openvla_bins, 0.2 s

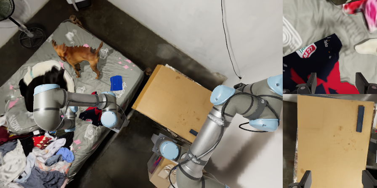R 466 33 764, 0 23 97, -44 87 -20, 80. L -668 187 1390, 1 22 98, -67 -72 17, 64. Camera 1635, 0 -22 -98

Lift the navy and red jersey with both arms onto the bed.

128 128 128 128 128 128 231 146 106 97 128 130 143 211
